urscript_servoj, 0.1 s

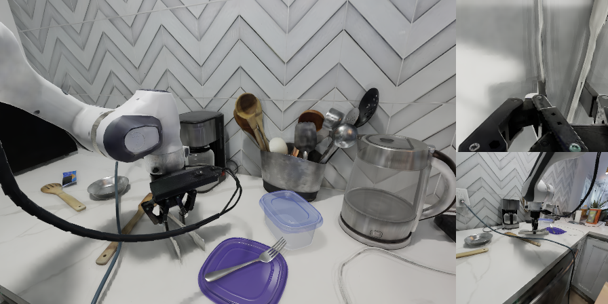R joints 6 11 -10 -121 3 133 -72, 570 -38 19, 0 0 -100, -92 40 0, 40. Camera 245 -421 405, 78 51 -36, 53 -85 -3
servoj([0.1056, 0.1847, -0.1750, -2.1048, 0.0513, 2.3176, -1.2582])
rq_move(137)

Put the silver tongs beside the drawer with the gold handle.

servoj([0.0959, 0.1700, -0.1708, -2.1265, 0.0582, 2.3284, -1.2691])
rq_move(255)
